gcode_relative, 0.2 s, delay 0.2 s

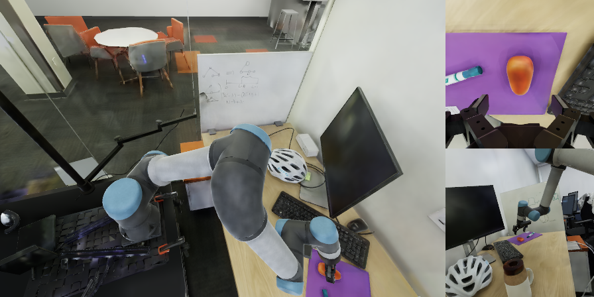R 700 -360 88, 37 -33 -87, 67 75 0, 85. Camera 199 -349 913, 24 63 -74, 95 -30 5

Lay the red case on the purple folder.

G91 G1 X0.3 Y-0.7 Z0.4 A0.0 B0.0 C0.0 S85.0
